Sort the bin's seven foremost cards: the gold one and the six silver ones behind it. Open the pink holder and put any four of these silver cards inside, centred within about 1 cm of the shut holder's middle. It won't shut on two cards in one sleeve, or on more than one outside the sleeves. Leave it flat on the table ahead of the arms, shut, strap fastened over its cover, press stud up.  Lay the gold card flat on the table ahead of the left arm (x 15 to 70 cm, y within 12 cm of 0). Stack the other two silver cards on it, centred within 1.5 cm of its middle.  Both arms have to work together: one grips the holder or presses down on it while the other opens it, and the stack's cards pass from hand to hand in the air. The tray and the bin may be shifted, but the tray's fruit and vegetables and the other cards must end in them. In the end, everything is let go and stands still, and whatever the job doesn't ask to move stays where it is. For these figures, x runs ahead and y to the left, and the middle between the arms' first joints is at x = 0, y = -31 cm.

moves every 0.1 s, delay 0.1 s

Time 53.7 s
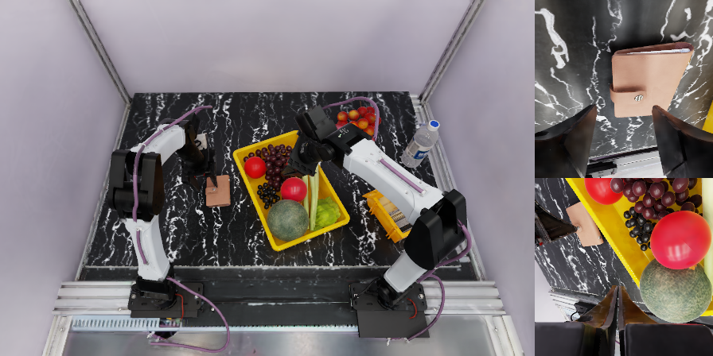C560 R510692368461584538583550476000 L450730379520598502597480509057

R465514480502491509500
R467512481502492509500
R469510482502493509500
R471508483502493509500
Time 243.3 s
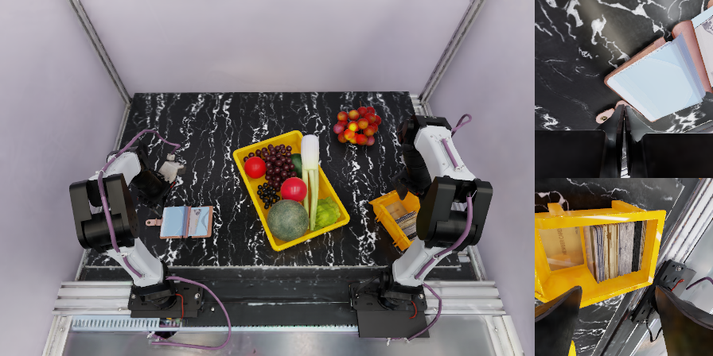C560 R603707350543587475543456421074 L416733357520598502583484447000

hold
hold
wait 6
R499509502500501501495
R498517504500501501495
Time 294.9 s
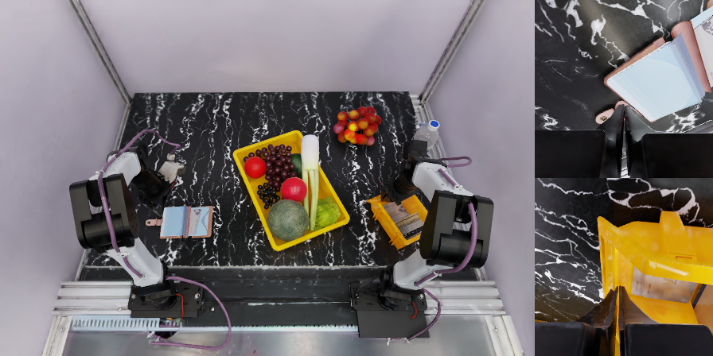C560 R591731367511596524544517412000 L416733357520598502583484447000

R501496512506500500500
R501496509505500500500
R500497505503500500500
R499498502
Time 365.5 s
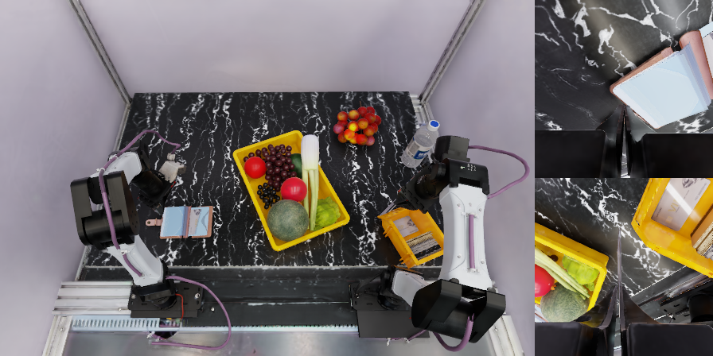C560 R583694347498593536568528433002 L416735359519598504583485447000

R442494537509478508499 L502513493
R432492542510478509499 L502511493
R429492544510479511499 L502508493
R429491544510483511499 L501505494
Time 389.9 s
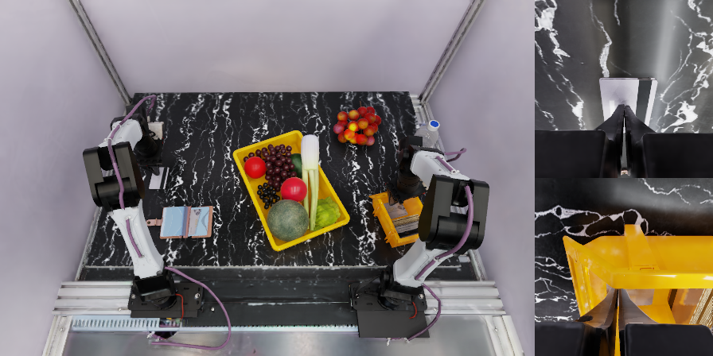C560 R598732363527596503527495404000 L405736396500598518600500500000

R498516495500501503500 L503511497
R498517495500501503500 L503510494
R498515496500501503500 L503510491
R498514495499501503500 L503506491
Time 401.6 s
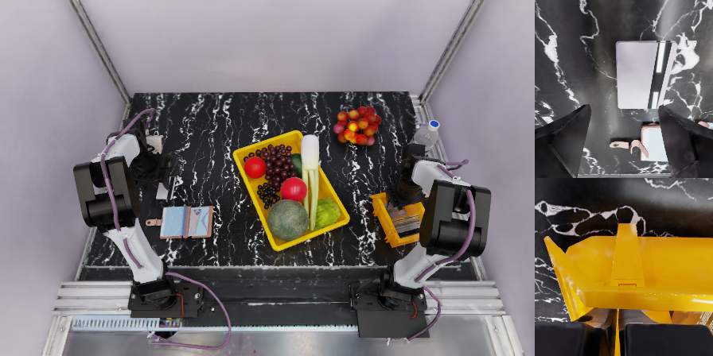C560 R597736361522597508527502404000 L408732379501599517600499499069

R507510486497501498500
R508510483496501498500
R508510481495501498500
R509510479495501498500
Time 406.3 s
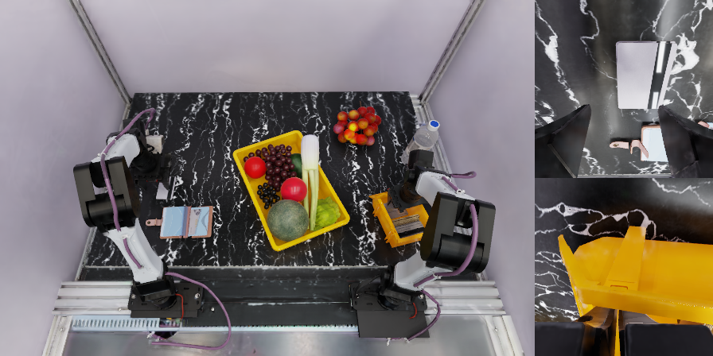C560 R598735363518596523525518405000 L408732379501599517600499499069

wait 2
R500502500
R500504500501500499500
R500505499
R501506498
R502504496
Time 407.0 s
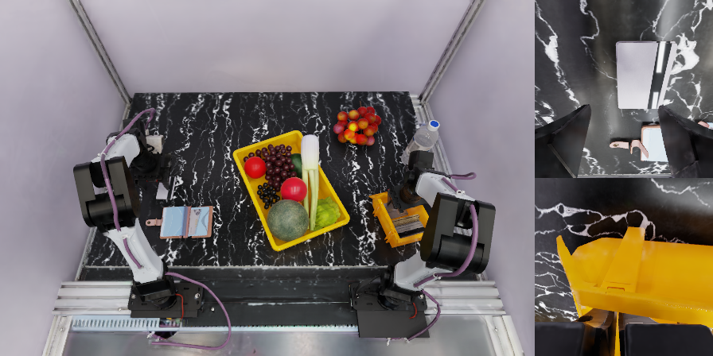C560 R598735363518595523525518405000 L408732379501599517600499499069

R502504494
R502504492
R502504491
R502504490
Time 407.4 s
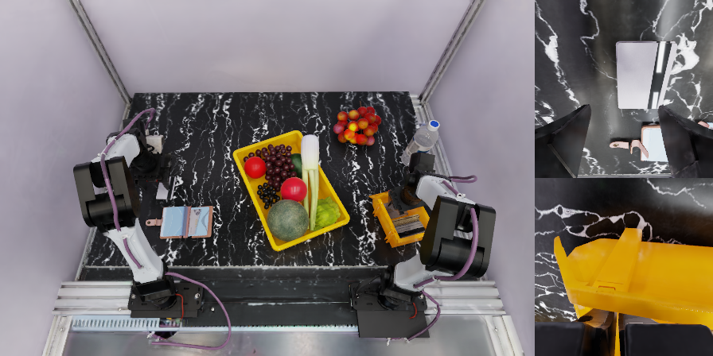C560 R598735362519595525524520405000 L408732379501599517600499499069

R502504489
R502504489
R501504489498497500500
R501504489498497500500
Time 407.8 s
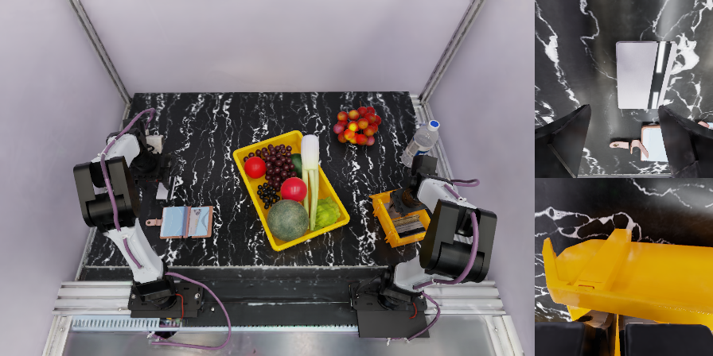C560 R599735360519595525523520405000 L408732379501599517600499499069

R501504488498497500500
R501504488498497500500
R501504489498498499500
R501504489498498499500
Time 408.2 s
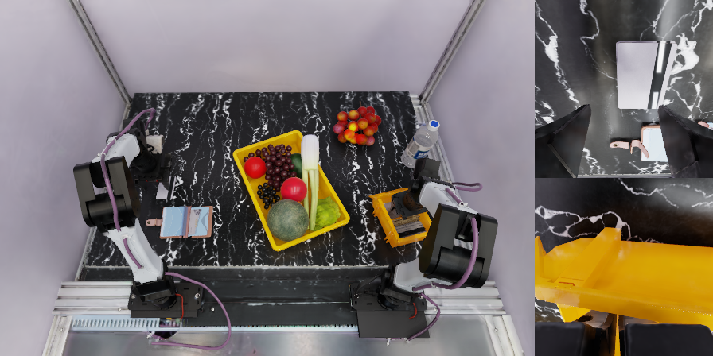C560 R599735358519595525523521405000 L408732379501599517600499499069

R501504489498498499500
R502504491498498500500
R501504493498497500500
R500504495498497500500
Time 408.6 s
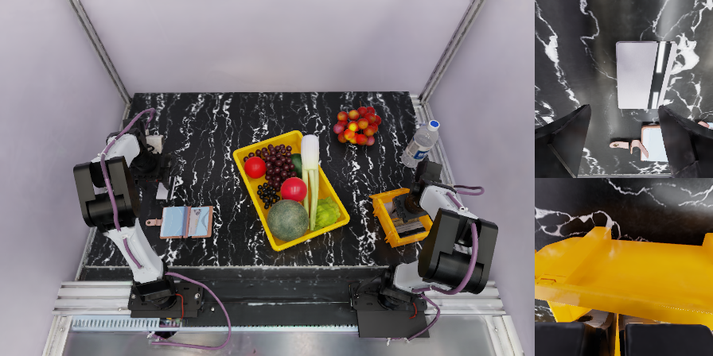C560 R600735356519595525523521405000 L408732379501599517600499499069

R499504496498497500500
R499504496498498500500
R499504496498498500500
R499504496
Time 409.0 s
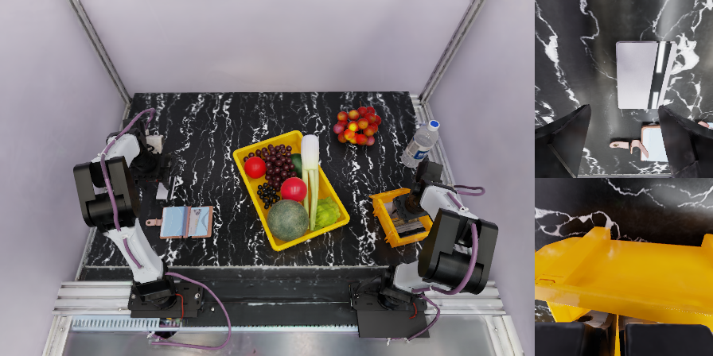C560 R600735356519595526524521405000 L408732379501599517600499499069

R499504496
R499503497
R500503497
R500503497
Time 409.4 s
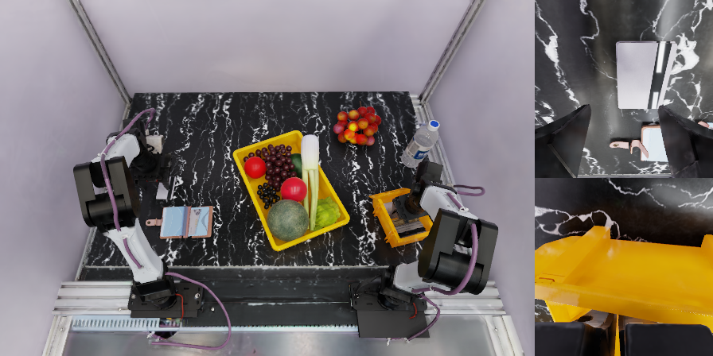C560 R600736356519595526525521405000 L408732379501599517600499499069

R500503497
R500503497
R500503497
R500503497
R500503497
R500503497
R500503497
R500503497
R499497499497500500500 L504502498
R499492500496500499500 L507504495
R498486503494500499500 L511507493500501501500
R498480506492500498500 L513509490
R498474513491501497500 L515508489500502501496
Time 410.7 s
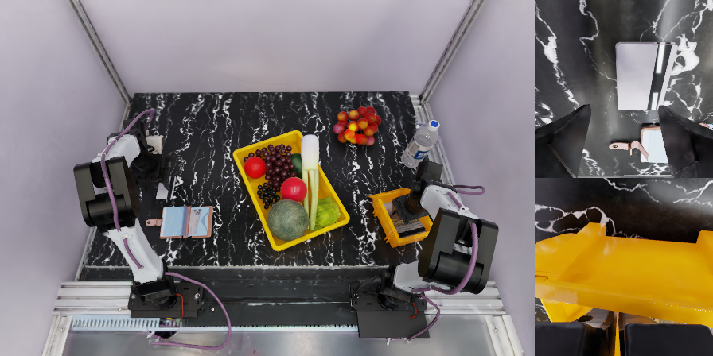C560 R599735355518596522525517405000 L409733379501599517600499500069

R498469518491502495500 L514505491
R498465515491503495500 L508500495
R499463509491503495500 L505498496
R501462502493504496500 L503499497
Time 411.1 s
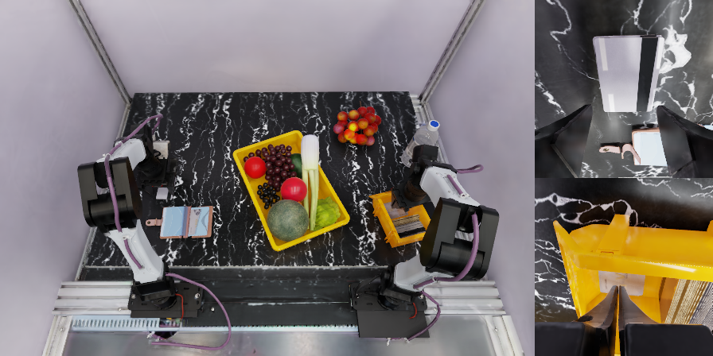C560 R598728360519597515528509404000 L412736377502599516600498498066

R502461498494504496500 L503502496
R501464496495503497500 L503504496
R501466497495503497500 L503505496
R500469499496502497500 L503506496
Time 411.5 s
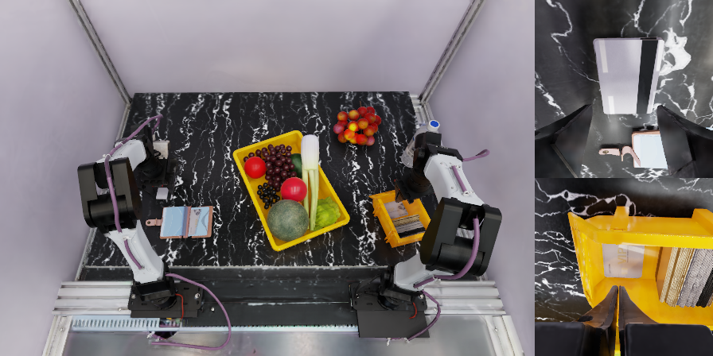C560 R598719360520597509527504404000 L412736377502599517600499498066

R500471500497502496500 L503507495
R500479500498502497500 L503506495
R501485501499502497500 L503505494
R501489502500502497500 L503504495
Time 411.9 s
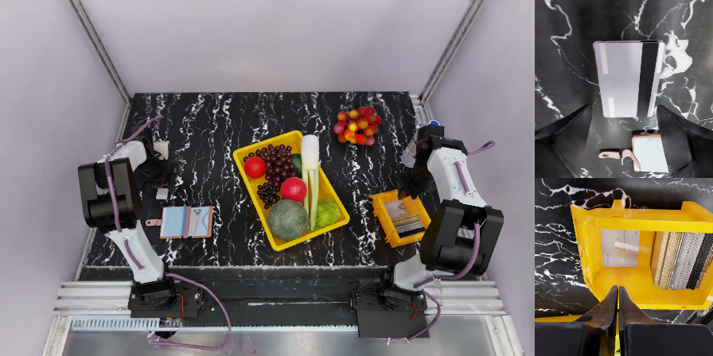C560 R598714359521598506527501404000 L412737377502598518600499498066

R502490504501502497500 L503504494
R502490506501502497500 L503504494
R502489506501502497500 L503504494
R502491506502502497500 L503503494
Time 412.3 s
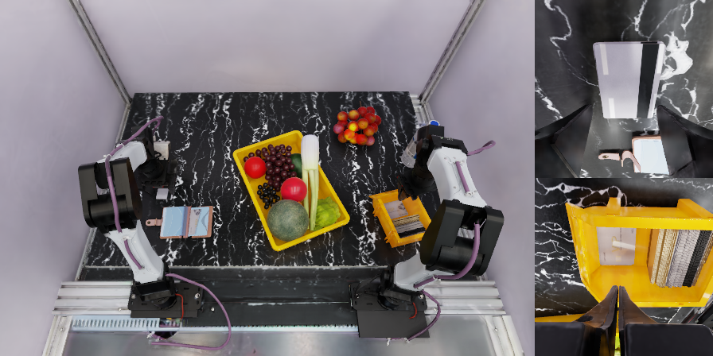C560 R598713358521598505527500404000 L412738377501598518600499498066

R501494504501502498500 L501500498
L501500498
L501500498
L501500498
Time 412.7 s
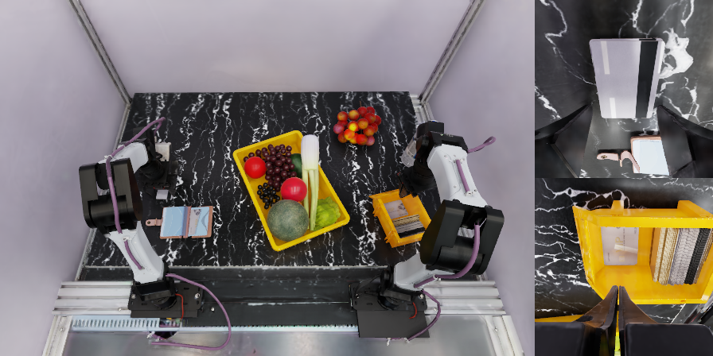C560 R599711359523597506525500403000 L413738377500598518600500498066

L501501498
L501500498
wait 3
L500500499499500499494
L500500499499500499494
hold
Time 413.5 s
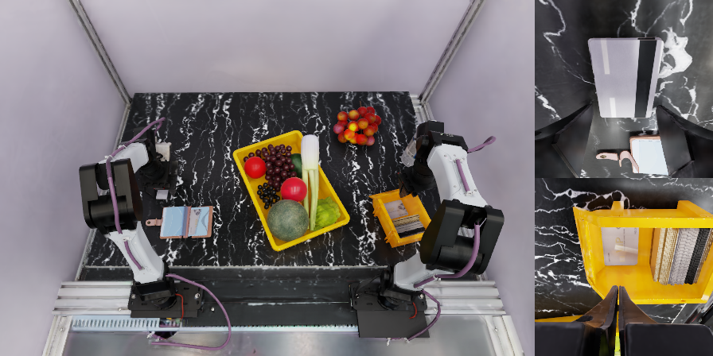C560 R599711359523597506525500403000 L413738376500598518600500498063

hold
hold
hold
L499500501500500500495
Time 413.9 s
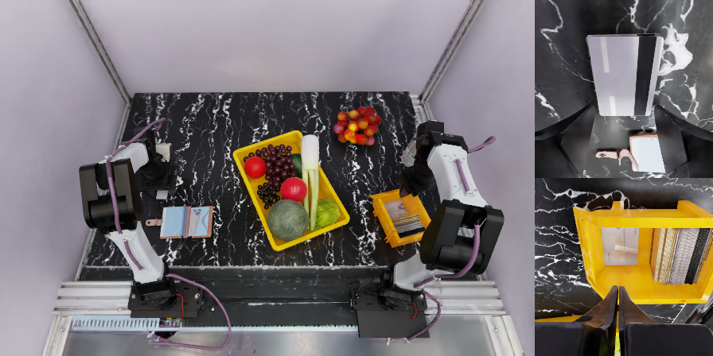C560 R599711359523597506525500403000 L413738376500599517600500498061

L499500502501500500495
hold
hold
hold
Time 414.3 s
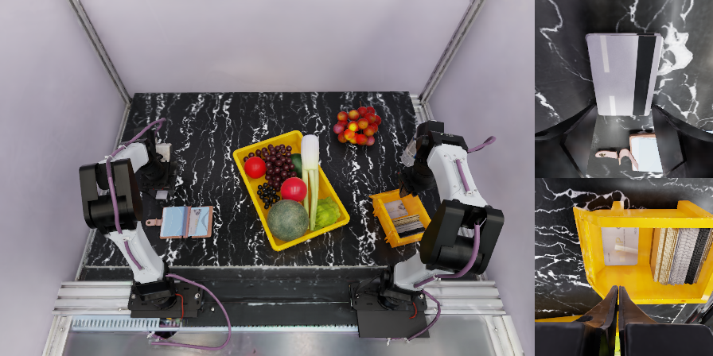C560 R599711359523597506525500403000 L413738376500599517600500498057

hold
L500500502501500500495
L500500502501500500495
hold
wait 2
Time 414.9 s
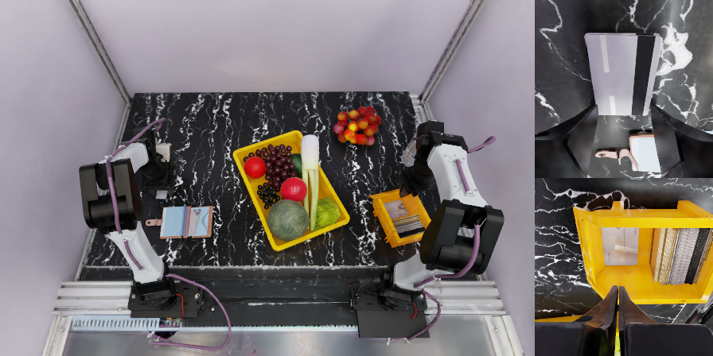C560 R599711359523597506525500403000 L413738376500599517600500498054

hold
L500500501500500500494
L500500501500500500494
L500500501500500500494
L500500500500500500505
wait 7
L500498500
L500495500
L500491500
L500486500
L500481500
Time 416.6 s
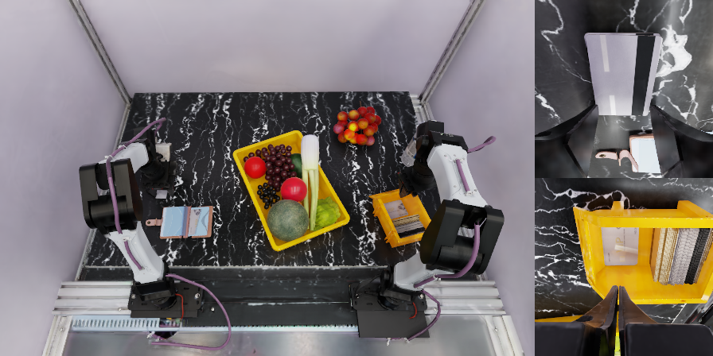C560 R599711359523597506525500403000 L413738376501599517600500498053

L500476501
L500478501
L500482500
L500485500
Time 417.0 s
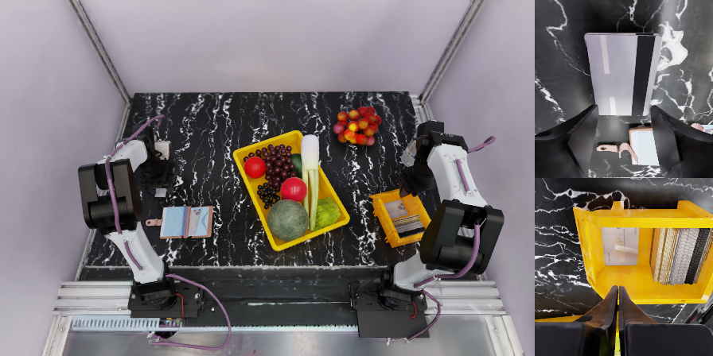C560 R599711359523597506525500403000 L413735376501599516600500498053

L500488500
L500488500
L499488501
L499489502
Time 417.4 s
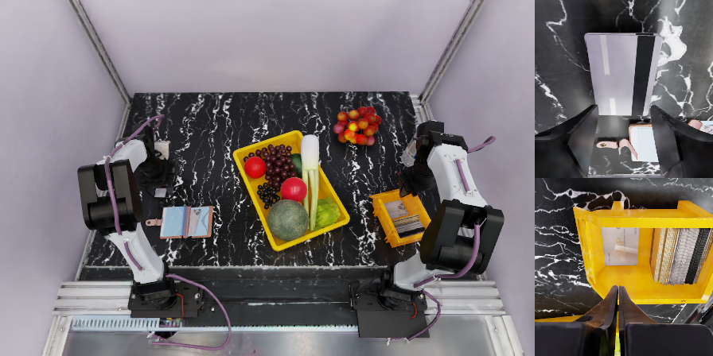C560 R599711359523597506525500403000 L413734375501599516600499498053

L499492502
L500497501
hold
L500502499
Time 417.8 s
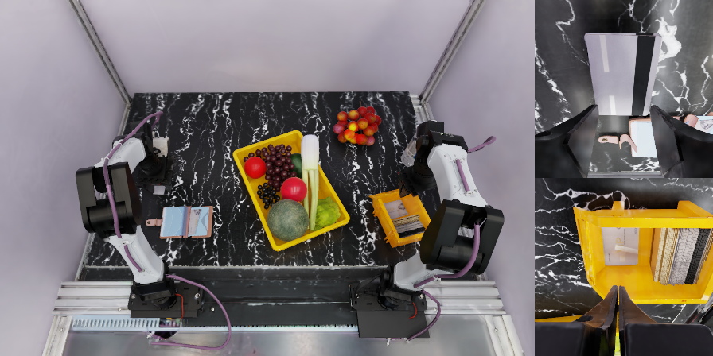C560 R599711360523597506525500403000 L413731376500598518600500498053

L500502499
L500502500
hold
L500502500
L500502500
L500502500
hold
L500502500
L500507500
L500511500
L500515500
L500519499
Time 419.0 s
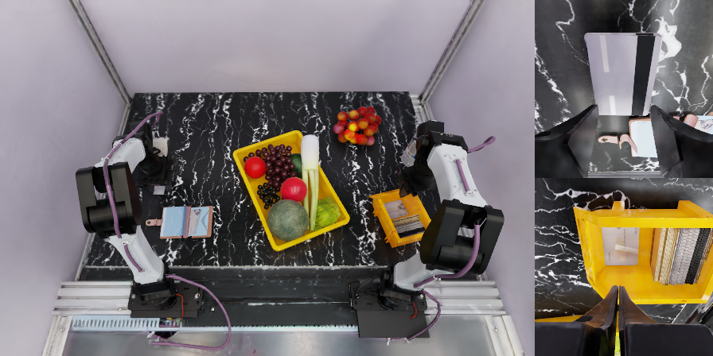C560 R599711360523597506525500403000 L413731377500598518600500498053

L501521497
L501521495
L501519495
L501518495
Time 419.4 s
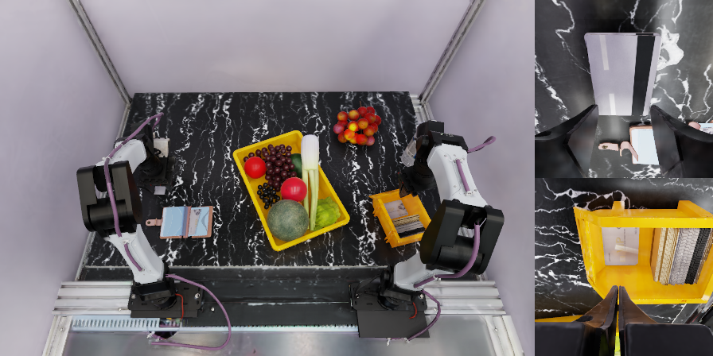C560 R599711360523597506525500403000 L413733377500598519600500498053

L501516495
L501515494
L501514494497500499514
L501513493497500499500
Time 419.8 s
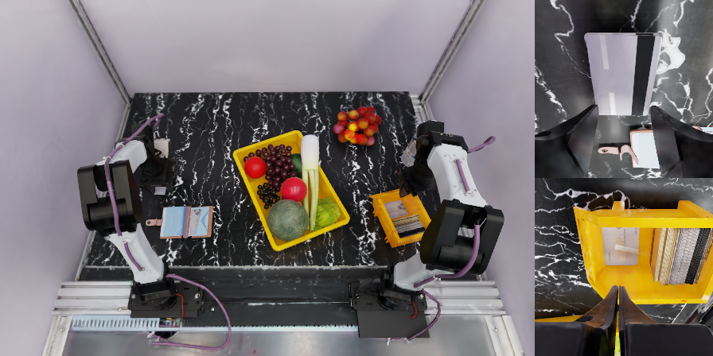C560 R599711360523597506525500403000 L413734378500598520600500498054

L501513493497500499500
L501513493497500500489
L501511493497500500488
L501507496498500500491
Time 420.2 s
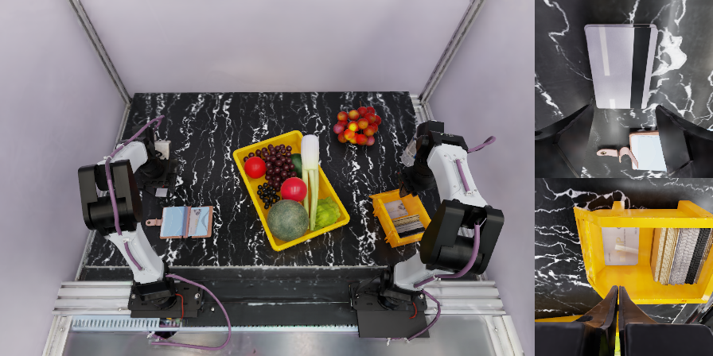C560 R599711360523597506525500403000 L413736377501598518600500498060

hold
hold
hold
L499500500500500500506
L499500500500500500506
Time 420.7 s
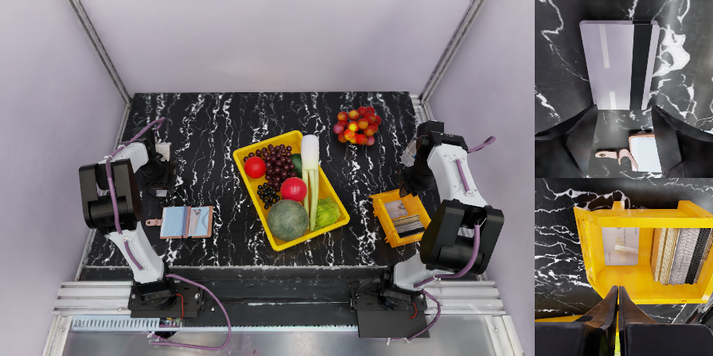C560 R599711360523597506525500403000 L413737376501598518600500498056

L500500499500500500505
L500500500
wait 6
L500497500
L500494501
L498494504499501500500
L495494507499502500500
L495495508500503500505
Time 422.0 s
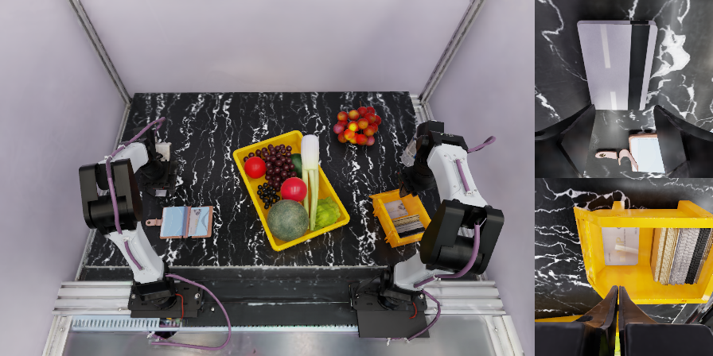C560 R599711360523597506525500403000 L413737376501598517600500498060

L495497508500502500505
L496499506
L496501505
L496500505
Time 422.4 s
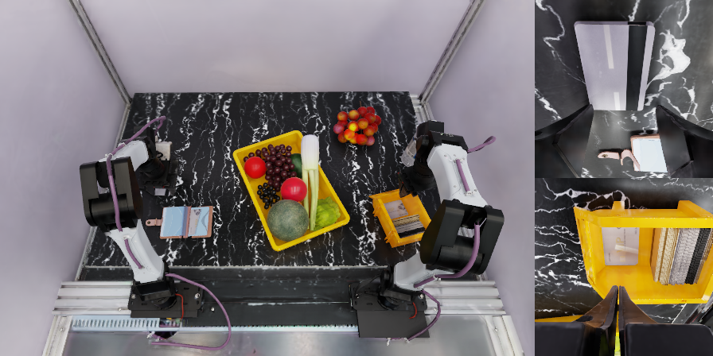C560 R599711360523597506525500403000 L413738377501599516600500496064

L496500505
L496500505
L496500505
L496500505
L497500505
L497500504
L499500502
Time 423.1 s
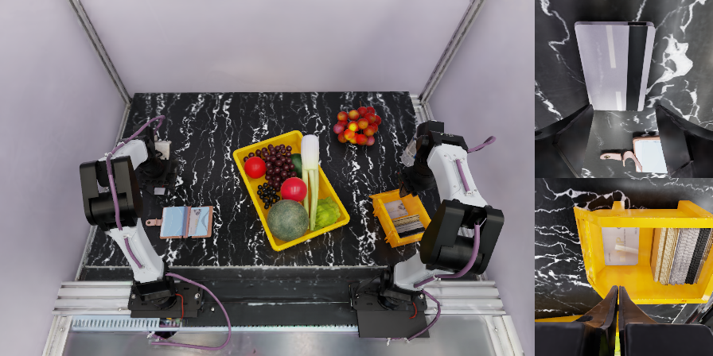C560 R599711360523597506525500403000 L412738378501599517600500496064

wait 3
L500497501
L501494500
L501491500
L501488500
L501486500
L501483500
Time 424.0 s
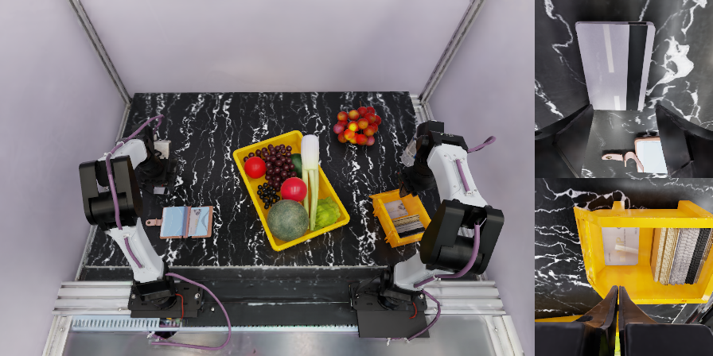C560 R599711360523597506525500403000 L412737378501599517600499496064

L501485499
L500486498
L500488497
L500488497
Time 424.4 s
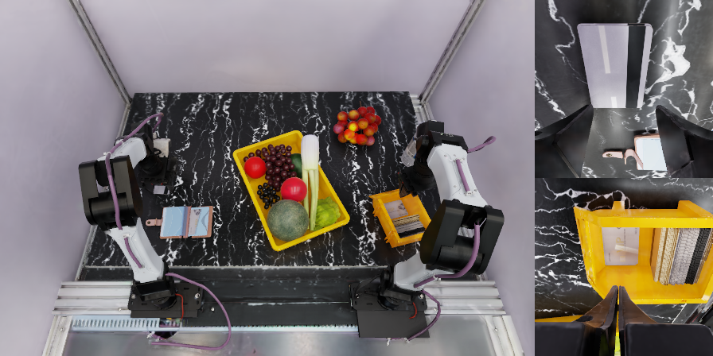C560 R599711360523597506525500403000 L412736379502599517600499496064

L500488498
L501488499
L501489499
L500490500
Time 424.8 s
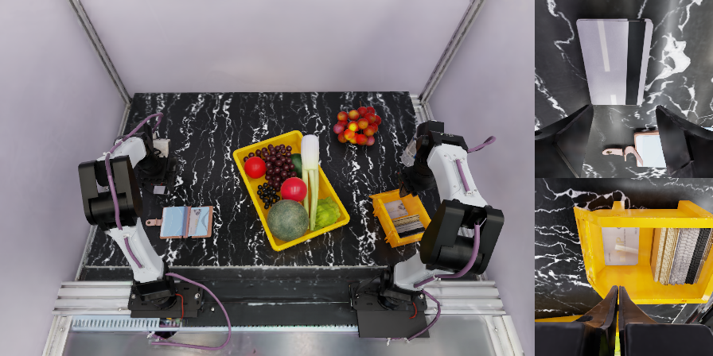C560 R599711360523597506525500403000 L412736378502599516600499496064

L500491500
L500492501
L500494502
L500498502
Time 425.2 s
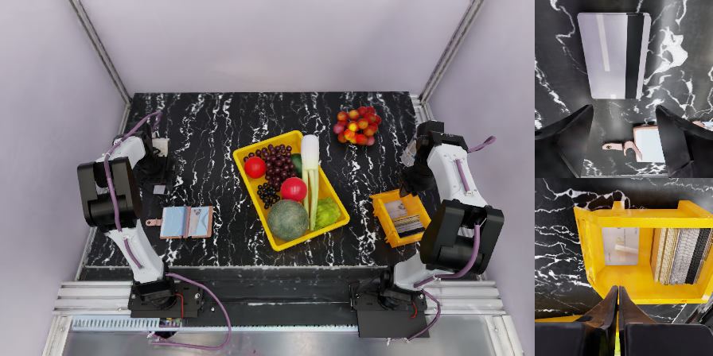C560 R599711360523597506525500403000 L412734378502599516600499496064

hold
L500502501
hold
L500502501
L499502501
L499502501
L499502500
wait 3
L498503504500501500500
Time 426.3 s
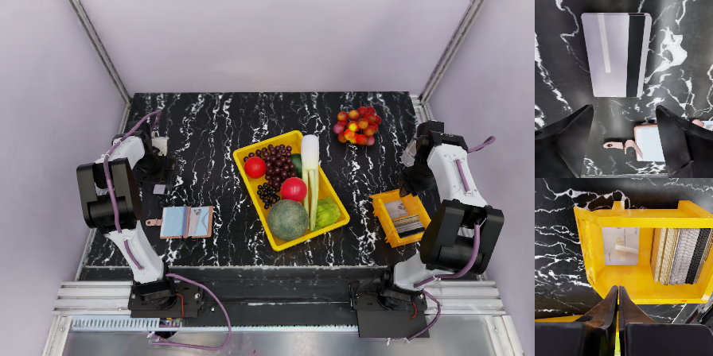C560 R599711360523597506525500403000 L412733378501599517600499496064

L496505507501502500500
L495507509500503500500
L495510509500504500500
L496511505498504500500
L497509501498503500500
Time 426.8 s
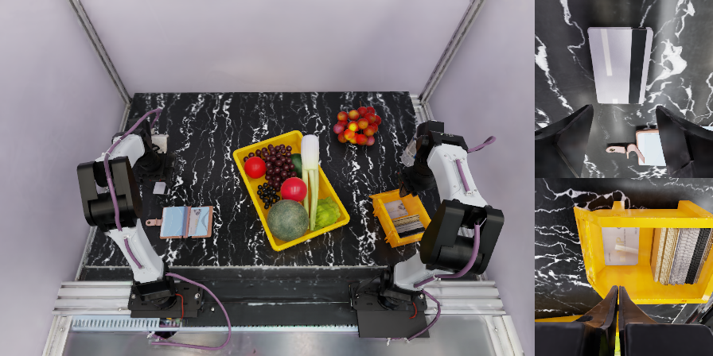C560 R599711360523597506525500403000 L411733381501598519600500495064

L498508500
L498508500
L498510499
L498511499
